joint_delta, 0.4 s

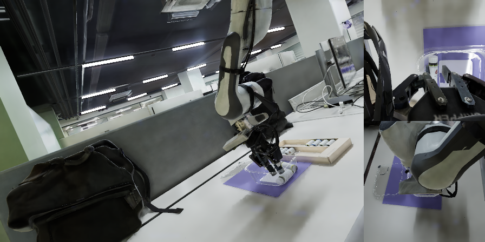R joints 9 35 -6 -118 9 132 90, 489 32 43, -35 2 -94, 94 -7 -35, 28. Camera 70 572 362, 85 -52 -5, -50 -79 -37

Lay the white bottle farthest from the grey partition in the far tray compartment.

R507487496476485517491499
